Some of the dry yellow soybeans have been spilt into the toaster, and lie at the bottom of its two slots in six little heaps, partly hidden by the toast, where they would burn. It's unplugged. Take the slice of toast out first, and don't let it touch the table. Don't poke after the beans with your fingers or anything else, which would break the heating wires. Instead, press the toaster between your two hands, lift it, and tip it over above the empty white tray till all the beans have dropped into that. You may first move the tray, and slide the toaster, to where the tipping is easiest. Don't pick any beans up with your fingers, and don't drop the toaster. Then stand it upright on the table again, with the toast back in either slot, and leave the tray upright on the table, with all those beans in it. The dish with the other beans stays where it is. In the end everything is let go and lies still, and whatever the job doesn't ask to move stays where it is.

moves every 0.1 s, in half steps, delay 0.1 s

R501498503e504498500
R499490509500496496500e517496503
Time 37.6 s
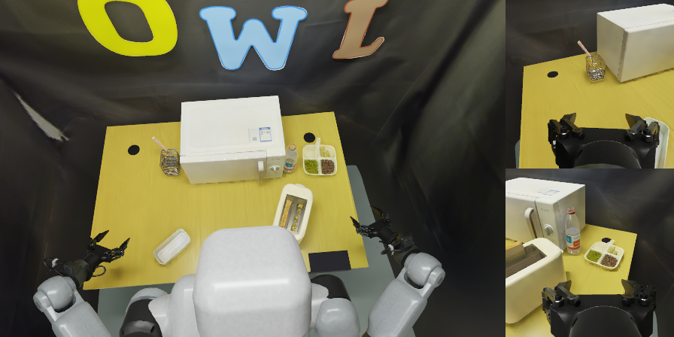C565 R599782338467559574589494544090e573765210 L371782319526557578595500468089e408760195

R496480519503490488500e534490509
R494468526502484480500e551482512
R490460536503478476500e570474519
R485452545503474472500e584464527
R476446548503470467500e593454532
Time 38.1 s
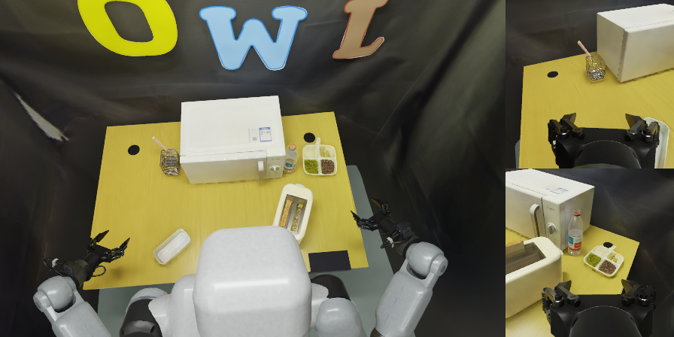C565 R598777343467561572584484552090e581762212 L371782319526557578595500468089e408760195

R464442553505466464500e600444539
R453440556505462461500e606432549
R441442553504456458500e609420560
R428444550503452455500e607408570
R415452545504450454500e600398578
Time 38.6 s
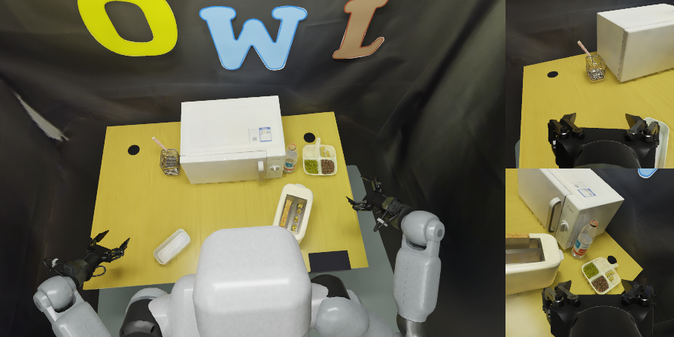C565 R590763356466568565556459572090e605748222 L371782319526557578595500468089e408760195

R405460539504448454500e591388586
R396472527501446454500e578378595
R390484516500444453500e566370604
R389496504500444453500e550366611
R388508492497444454500e532364614
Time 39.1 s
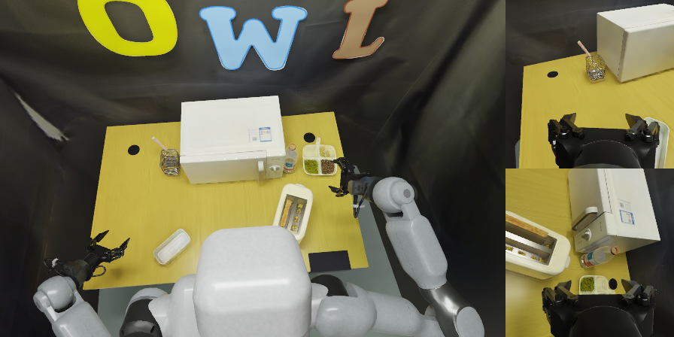C565 R564753365470580552497445583090e626718246 L371782319526557578595500468089e408760195

R392520478496442456500e516364619
R400528469495442457500e498366617
R407540457492444458500e481372619
R421544449492446458500e466376612
R432544446492448463500e453384607
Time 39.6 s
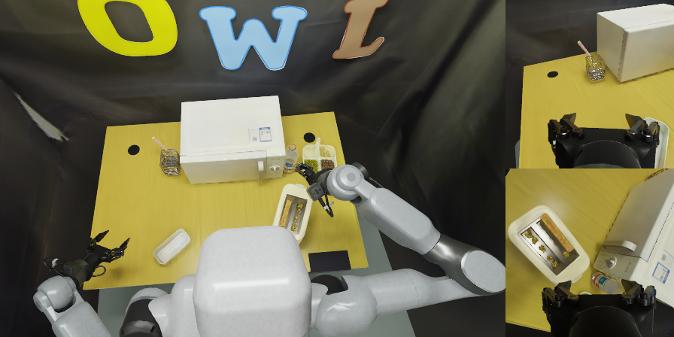C565 R539759359480591536441459570090e627688273 L371782319526557578595500468089e408760195

R447548441491452464500e443396596
R461548440490456466500e435408590
R471546439491460469500e431420580
R481544442490464473500e433430570
R488540446491468476500e435442559
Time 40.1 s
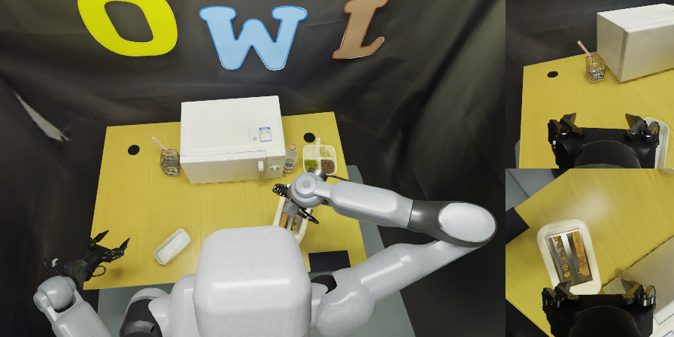C565 R527770345494597524412484544090e614665294 L371782319526557578595500468089e408760195

R494532455492474479500e440454550
R497526461492478482500e450464540
R500518472494484487500e462476529
R501512482497492493500e476486516
R501506491e490494506
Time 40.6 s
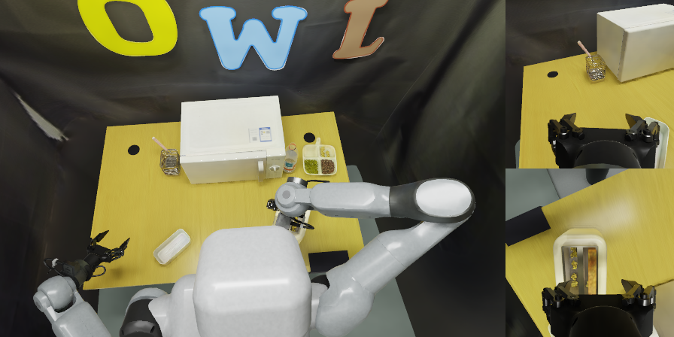C565 R526776336504598519404499527090e602656304 L371782319526557578595500468089e408760195

R500502496
hold
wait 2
L502502504499502502500e490494497
L508508514497510505500e463476492
L521520527494522510500e427448487
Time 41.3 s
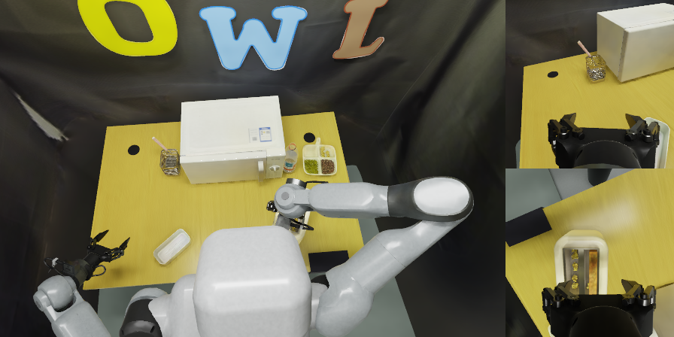C565 R526777336505598519404500526090e601655304 L372782320526557578594501467089e405757194

L535540530490530513500e398422488
L555562525485534510500e382400495
L567582512480534507500e375384512
L574600493476534505500e377378531
L576610470473532503500e389380550
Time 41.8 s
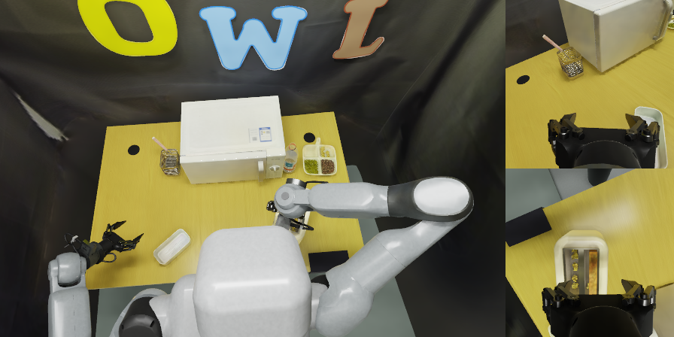C565 R526777336505598518404500526090e601655304 L384794328540567563582505443089e380737195

L568612452474526501500e405392562
L554602441477518500500e426408566
L537582441478512501500e447432557
L520552458484508500500e469462540
L507522481493504500500e488486516
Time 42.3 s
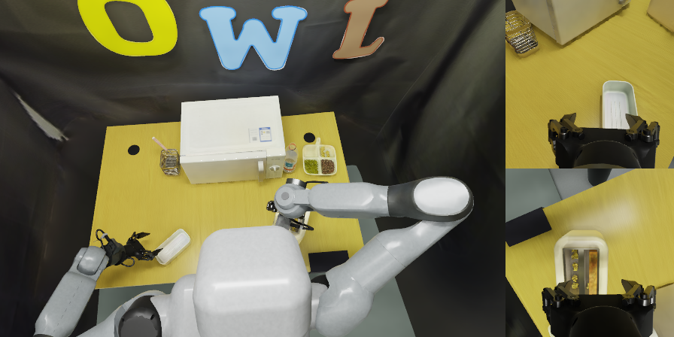C565 R526777336505598518404500526090e601655304 L399816318549577542570494429089e360714208

L497508493
L498502496
hold
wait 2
R501512503500500500491 L504508505500500500490
R502524504500500500492 L509516508500500500490
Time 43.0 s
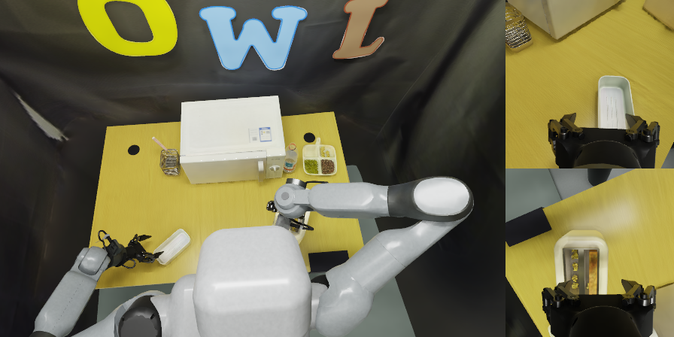C565 R526777336505598518404500526090e601655304 L399818316549578540570492429089e358713210

R507530504498500499479 L513520510500500500474
R507532504498500499483 L512522512500500500480
R506532506500502500488 L512522512500500500487
R505528503 L508518510
R503528502498500499484 L511516509500500500480
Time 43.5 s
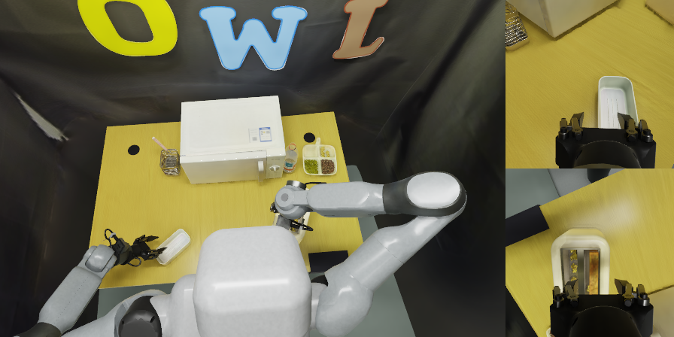C565 R527783337505598519404499527067e600657308 L402823319549578540570493429062e356713216

R504528505499500497484 L512518512500500500480
R506532506501502498489 L512520512500500500486
R504530505 L509520512
R505530503498500499490 L510520511501500498488
R504530505498500499490 L511520513500500500489
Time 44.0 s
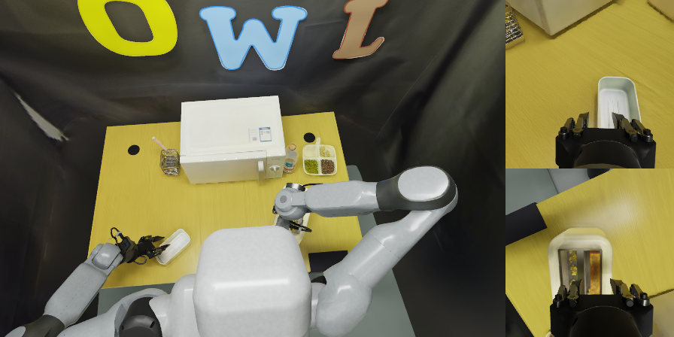C565 R527790338505598519404500528050e598660311 L406828321549578540570492429041e355716221

R504528505500500500493 L510520511500500500492
R503524502 L507514511
R503520502 L505514508
R503512502498500499460 L502508504500500500468
R502506501498500499460 L500502500500500500468
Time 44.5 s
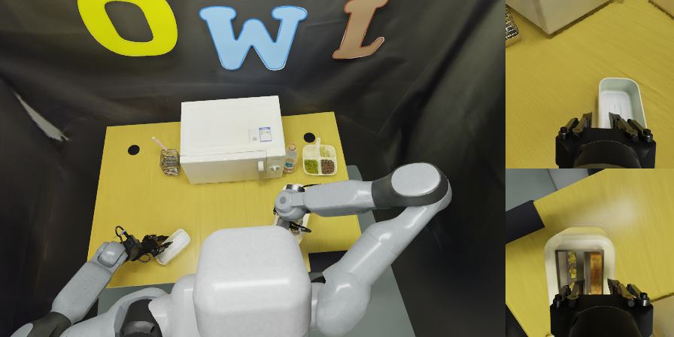C565 R528795339505598519404500528036e597662314 L408832323549578540570492429027e356721222

R502502501500500500470 L497500501500500500479
R500502500500500500490
R500500500500500500490
R500500500500500500490
hold
R500490500 L500494500
R500480500 L499486502
R499472502 L502484501
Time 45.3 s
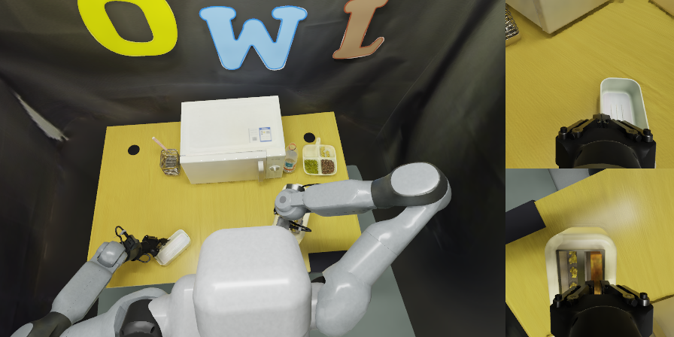C565 R528795339506598518404501528012e597662314 L407831323549578540570492429001e356721222

R498468503 L506486501
R498466503 L507490500
R498466503 L504490500
R499470502 L504490500
R499470502 L506492501
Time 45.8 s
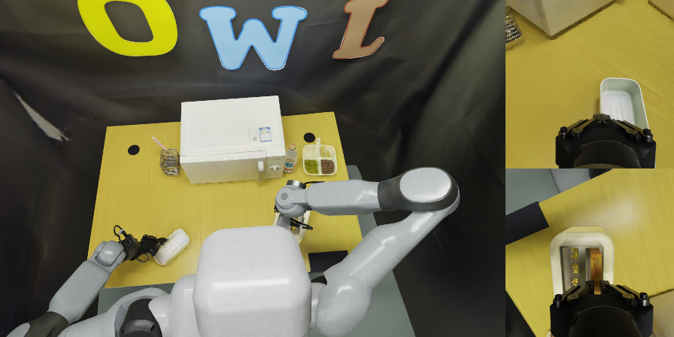C565 R528788339506598518404501528012e599659310 L407829323549578540570492429001e355718222

R499470502 L507492500
R498472503 L507492500
R498474503 L506492501
R499476502 L506494501
R499478502 L504494500
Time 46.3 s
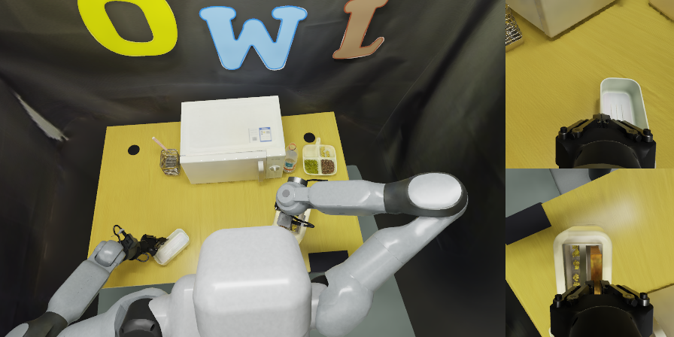C565 R528782339506598518404501528012e601657307 L407828323549578540570492429001e355717222

R499482502 L505494499
R497484501 L507494500
R497484501 L507494500
R499486502 L506494501
R499486502 L504494500
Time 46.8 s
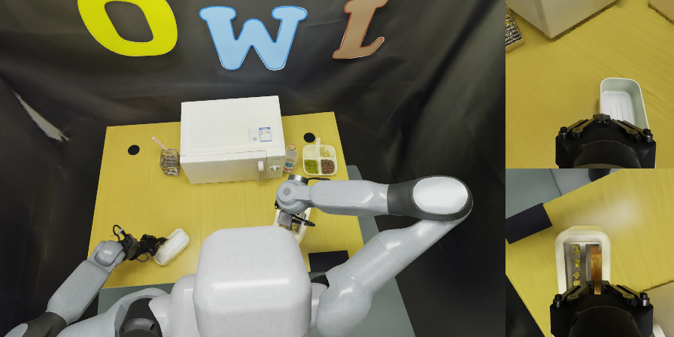C565 R528778339506598518404500528012e602656304 L407827323549578540570492429001e355717222

R500488500 L504494500
R499488502 L506494501
R500488500 L506492501
R500488500 L506492501
R497488501 L504494500
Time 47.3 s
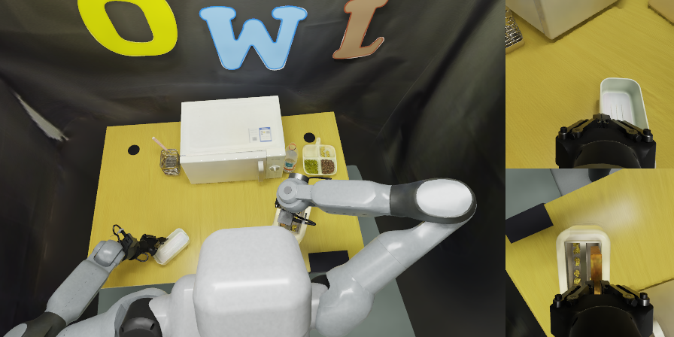C565 R528776339506598518404500528012e602655303 L407826323549578540570492429001e355716222

R497488501 L505494499
R499488502 L503494499
R500488500 L503494499
R500488500 L503494499
R499490502 L504496500
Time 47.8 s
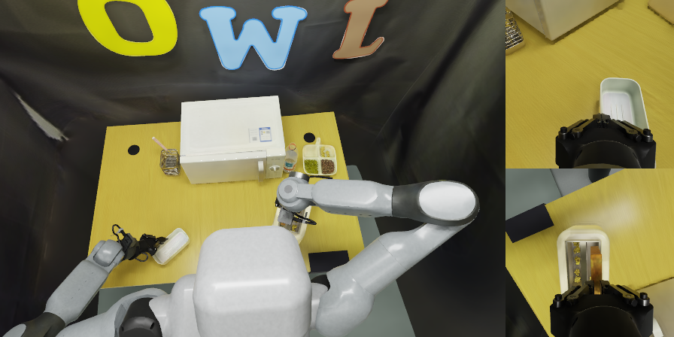C565 R528773339506598518404500528012e603654302 L407826323549578540570493429001e355715222

R499494502 L504496500
L504498500
L504498500
hold
hold
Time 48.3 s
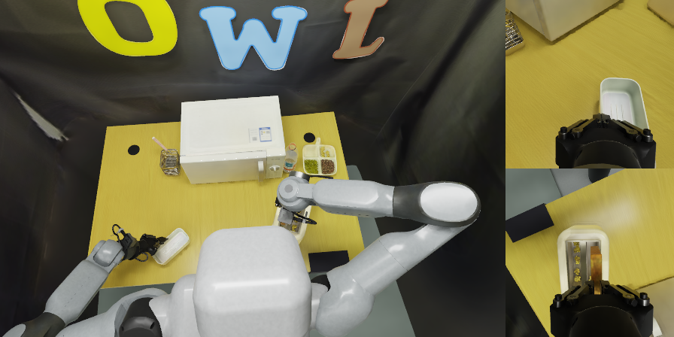C565 R528772339506598518404500528012e603654301 L407825323549578540570492429001e355715222

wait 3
R497494510 L512500500500502500500
R493488519 L523502497500506500500
R496490519 L520500498
R496490519 L520500498500504500500
R495490520 L525500496500506500500
R491486527 L530500497500506500500
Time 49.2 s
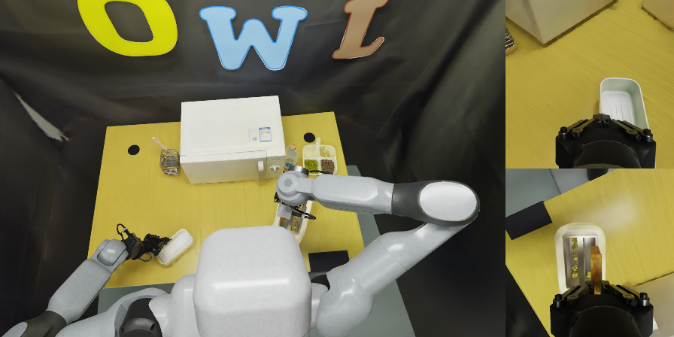C565 R527770343505598518404500528012e602653302 L412825323550578538567492426001e355716223

R493488524500498500490 L530502497500506500500
R493488524 L530502497500506500500
R493488524 L530500497500506500500
R492488525 L532500498501508498500
R492488525501498498490 L533500496501508498500
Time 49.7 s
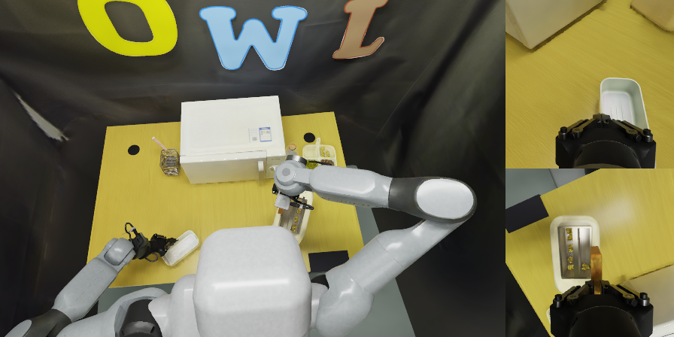C565 R525766349505598518404500527012e600652303 L419826322552578535563492423001e355719224

R492488525 L533502496500506500500
R492488525 L533500496500506500500
R494488526 L534500497501508498500
R492488525500498500490 L532500498501508498500
R492488525e481484505 L532500498500506500500
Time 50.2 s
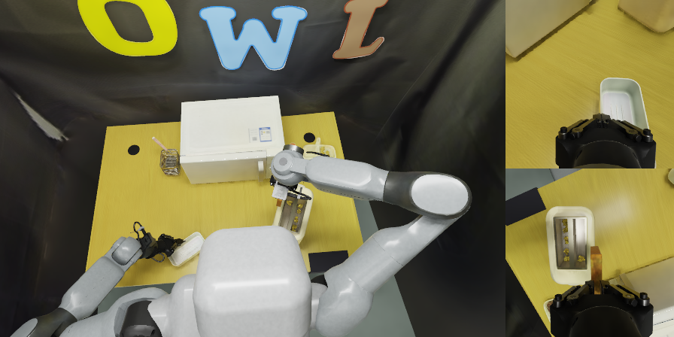C565 R524763355505598519404500526012e597650305 L426826321554578532559493420001e356723225

R493488524e480482507 L533500496500506500500
R495486527 L533500496501506498500
R494486526500498500490 L531502495500506500500
R494486526 L531502495500508500500
R492488525 L534500497501508498500
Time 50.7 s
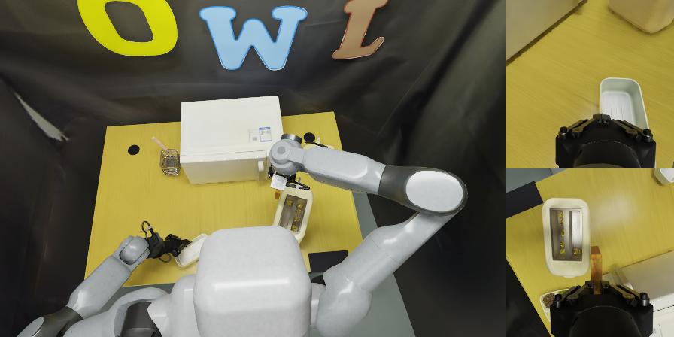C565 R522760361504598519403500525012e594648306 L433827320555578529555493417001e358728226

R492488525 L532500498500506500500
R492488525499498497490 L533500496500506500500e503514514
R492488525e476486509 L534498497501508498500e502512515
R490490524 L530500497500508500500
R494488526 L530502497500506500500
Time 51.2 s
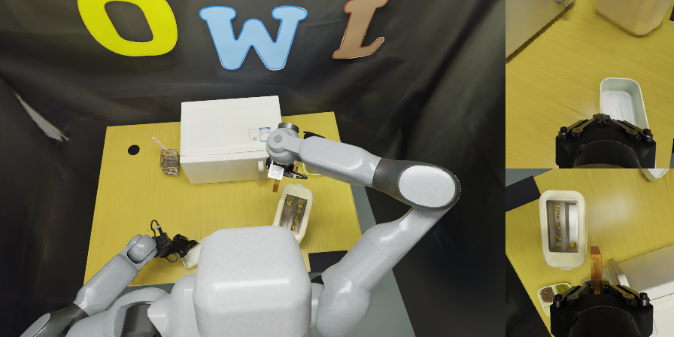C565 R520756367505598518403500524012e590646308 L442827318557578526549493413001e359732228

R494488526 L533500496501506498500
R491490527500498500490 L534500494499508497500
R490492524 L533500496500508500500
R492492525 L532502498500506500500
R492490525e477488507 L533500496500506500500
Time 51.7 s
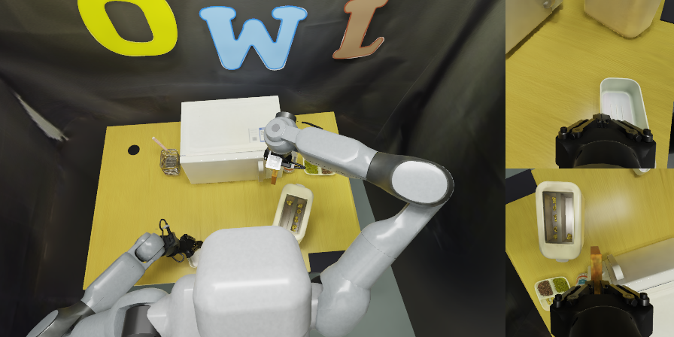C565 R518753374505598518403500523012e587645310 L450828317559578522544493410001e361737230

R491494527500498500490e474488508 L530502497500506500500
R492496530 L529502498501506498500e503512518
R492498530 L527504497501506498500e503510518
R491500527 L524504498500506500500
R491502527500498500490 L517508499
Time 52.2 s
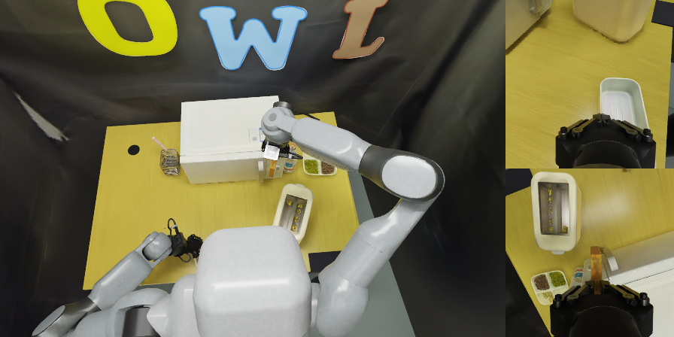C565 R516751381504598519403500522012e582644312 L457828316560578519539493408001e363740233

R491504527 L510510499
R490504529 L505514499500502500500
R490504529 L504514500
R490504529501498498490 L502512501
R490504529 L500510500
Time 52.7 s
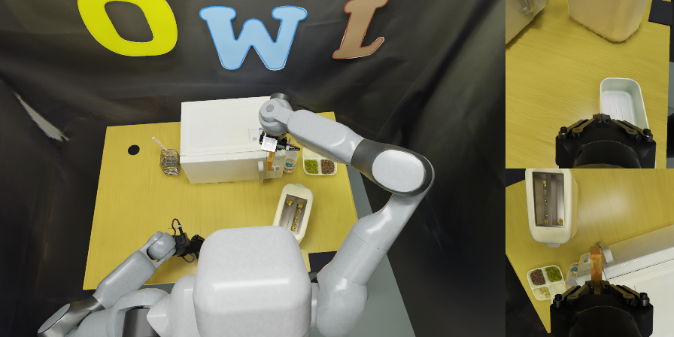C565 R514751388504598519402500522012e578645316 L460830316561577518538493408001e364743234

R487504530 L499510502
R490504529500498500490 L499510502e498498511
R488506528 L499508502500500500540e496496511
R490504529 L496506500499500502540
R489504531500498500490 L496504502499500502532
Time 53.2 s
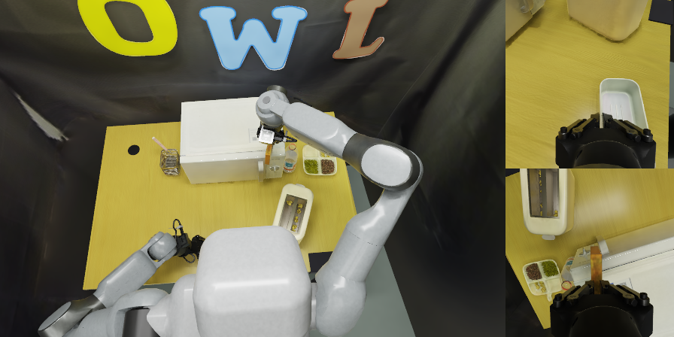C565 R512751395504598519402500521012e574646319 L460831316561577518537492408018e364743235

R490504529 L496504502500500500512
R490504529500498500490 L496500500
R488504528 L496496500
R487504530 L496490500
R488506528501498498490 L500488500
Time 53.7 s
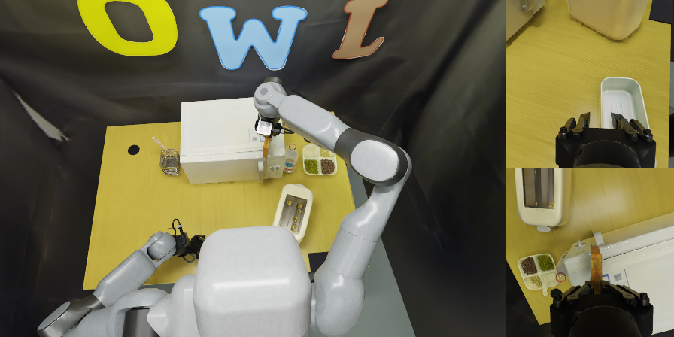C565 R510751402503598519402500520012e569649323 L459831316561577518537492408040e363742235

R488506528 L498480499
R488504528 L498472499e486480508
R490504529500498500490 L498468499e485476510
R491504527 L499468502
R493506517 L502478501
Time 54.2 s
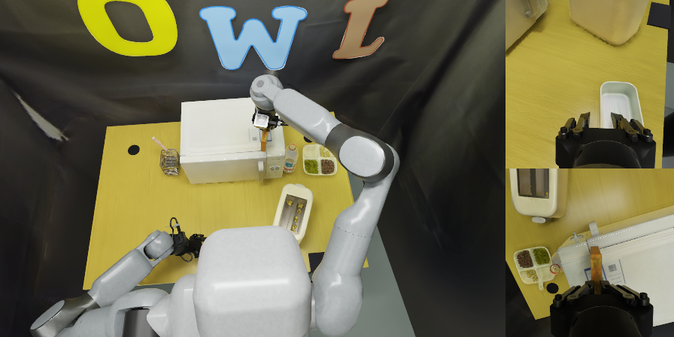C565 R508751409503598519402500518012e564651326 L459826316561578518538492408040e361739236

R490506517 L504478509503504499500
R489506522498498499490 L506476513502504497500
R488506528e483528520 L509472517504504498500
R489508522e490526517 L508478514504504498500
R490512513 L510484518505506496511
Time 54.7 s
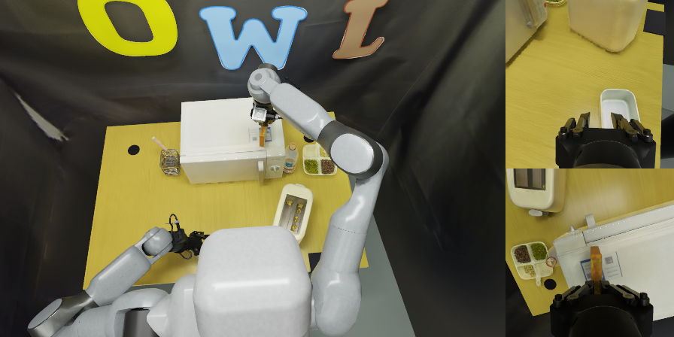C565 R506752414504598519402500518012e561655329 L460820317562576517535493407040e360737238

R495512509 L515490523503506495511e501506522
R497512510500498500490 L516496528503506495508e504510525
R495512509 L517496526505506496500
R497512505 L515498525505506496507
R497512501 L516498524504506493506
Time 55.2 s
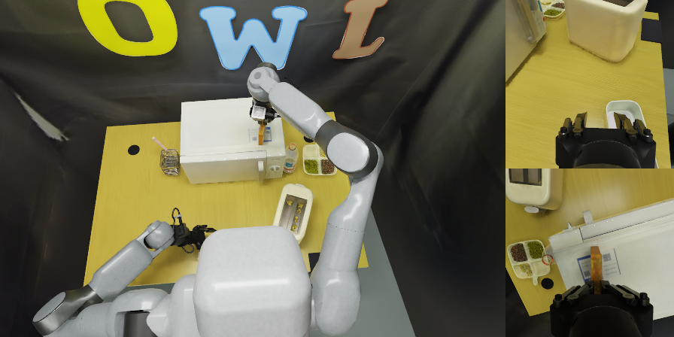C565 R505754417503598519402500517012e560657331 L464817323566573517530495405051e361740242

R498510499 L514498527504506493505
R498510499 L514498527503506495500
R498510499e506514506 L508500518
R498508499e507514504 L509500517504504498507
R499506497 L514498520504506498506
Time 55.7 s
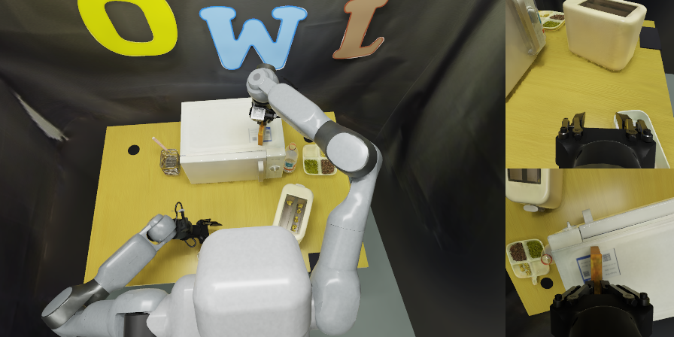C565 R505755417503598519401500517012e560659332 L468816328570569515525496403058e364744246

R501504498 L517496526503506495505
L514496527504506493500
L506502517
R500502500501500498534 L509502517503504499507
R500502500501500498534 L514498520504506498506
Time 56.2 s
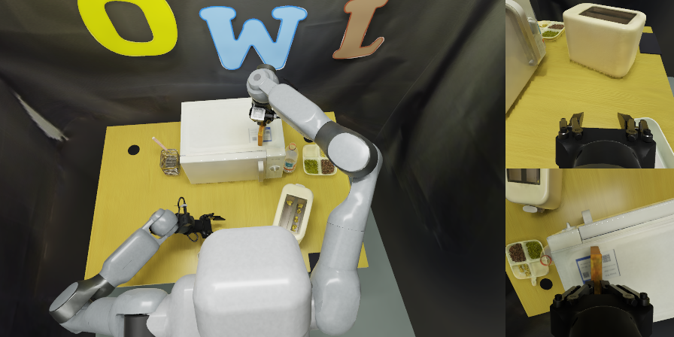C565 R505755417503598519401500517014e560660332 L472815332574566514520498402064e366747250

R500502500500498500528 L517496526506506494505
R500500500500498500510 L514498527503506495500
L509502517
R500496500 L509500520504504498506
R499490497 L511500521505506496506
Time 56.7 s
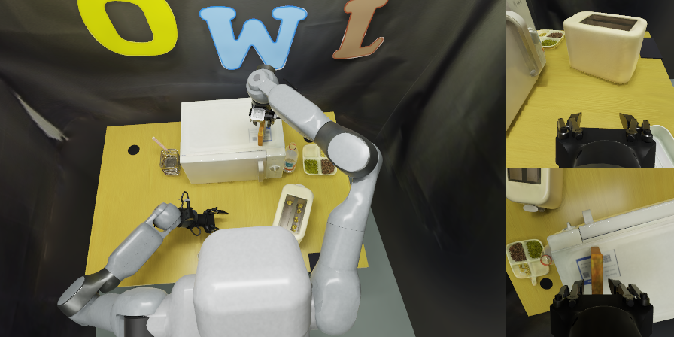C565 R505756417503598519401500516045e560660332 L475814337577563512516500401070e369750254

R499488497 L515496525503506495505
R498484499 L514498527503506495500
R498488499 L510500518
R499482497 L507502516501502498507
R499474495 L510500518502504497507
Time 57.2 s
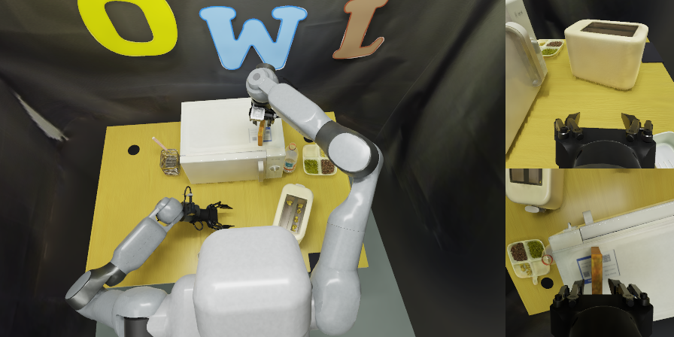C565 R505754416504598519401500516045e560659331 L479813342580559511511503401076e372753258

R498466496 L513498522505506496505
R498464496 L511500521505506496500
R499468497 L511498521502506497500
R500468496500500500489 L512500519502504497506
R501466494499502502489 L514500520505504496506
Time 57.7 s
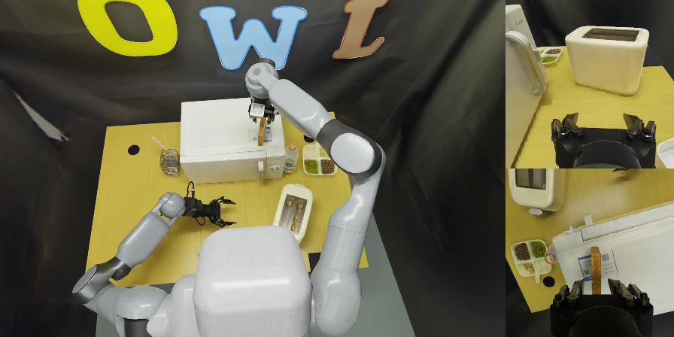C565 R505747415504598519401501516045e561656330 L482811345582556508506505400082e375755263

R500464496501502503492 L513502517504506498500
R500466496 L513502517502506497500
R501466494 L512500519503506495500
R500476496e494480490 L507504511
R503478495499500502479e494480490 L513506510502504497500
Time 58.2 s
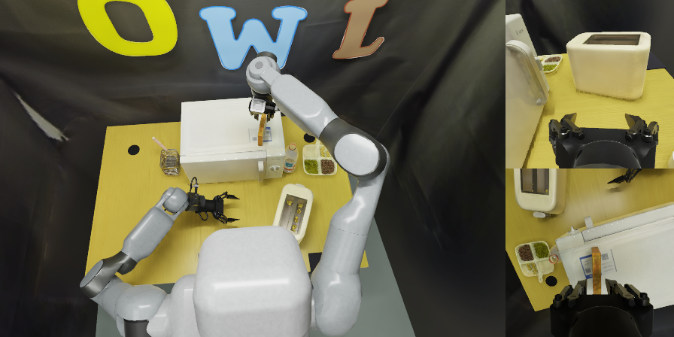C565 R505740413503598518402500517035e561652328 L486811350585552506502508400088e379758268

R510480492498502499479 L522508506506508494500
R510476492497502501485 L527512509506510494500
R506478494 L521512508503508495500
R507482497499502502486 L521512508504506493500
R505484496499502502486 L521514503504508493500
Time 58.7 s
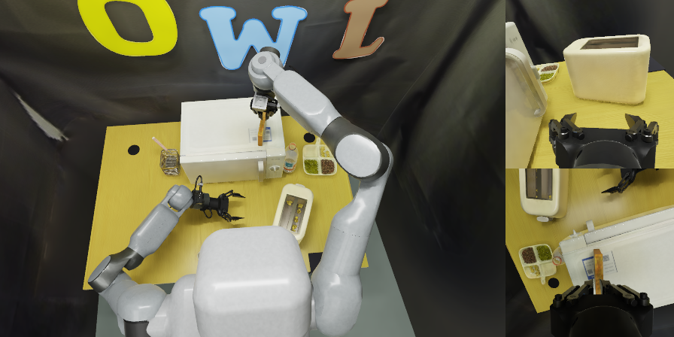C565 R506736411503599516402500518011e561649326 L492812351588547502496513401088e383760271

R505486496499502502493e497482489 L525516501504510493500
R504488498e495482488 L526516504506510494500
R507490500 L514514504504504498500
R500494500 L515512502502504497500
R498498499 L520512502504508493500
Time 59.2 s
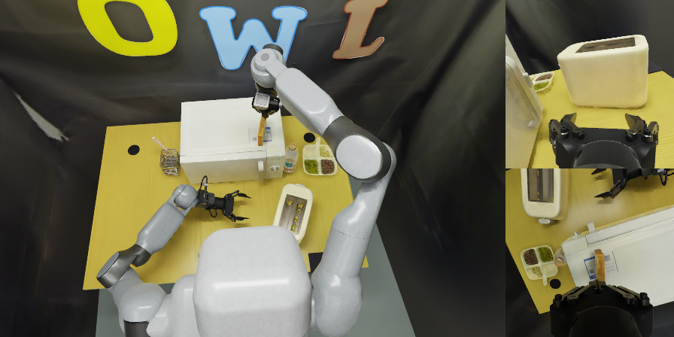C565 R507733410502599516402499520000e561647324 L498814351591542498490517402088e388763274

L525516501504510493500
L524518503506508494500
L515512502504506498500
L515512502502506497500
L519512504504508493500
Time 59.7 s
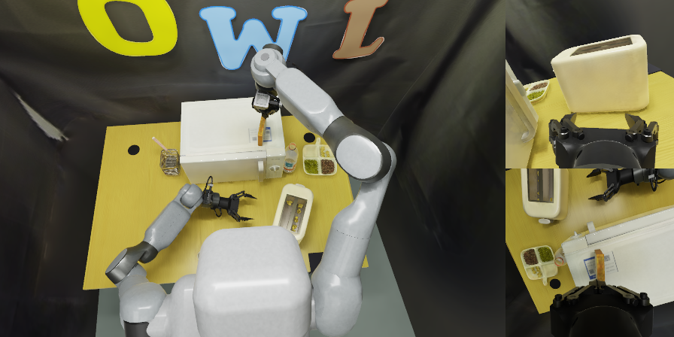C565 R507733410502599516402499520000e561647324 L503816351593537493484522404088e394765278

L522514502504508493500
L520514502503506495500
Re493492496 L517512503505506496500
Re493490496 L516512500504506498500
L513512501502506497500
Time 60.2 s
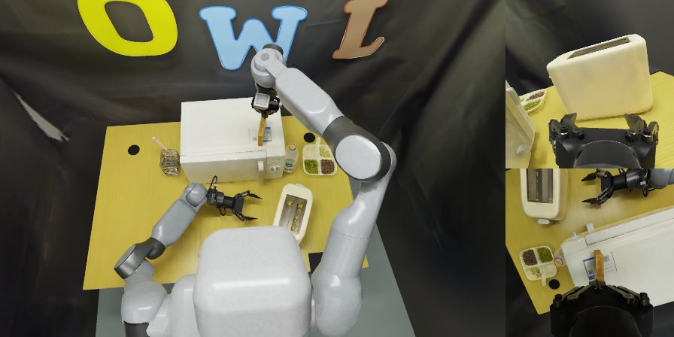C565 R507733410502599516402499520000e561646324 L509818351594532489480527406088e399766281

L513510501502506497500
L511510502
L509508501501504498500
L509508501504504498500
L508508502504504498500
